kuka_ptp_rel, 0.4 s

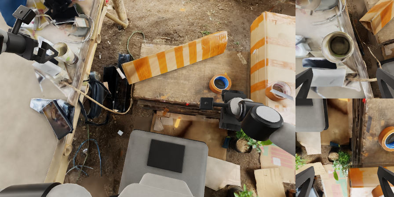R joints -53 73 -75 -142 -8 58 -57, 305 -179 293, 1 -1 -100, 100 1 1, 89. L joints -62 94 -54 -96 61 48 -37, 391 491 446, 40 -11 -91, -27 -96 -1, 89. Camera 162 28 919, 23 14 -96, 19 -98 -10

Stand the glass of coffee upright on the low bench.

L: PTP_REL {A1 0.94, A2 -1.27, A3 0.22, A4 1.28, A5 0.53, A6 -0.33, A7 0.98}
L: GRIP(89.1)
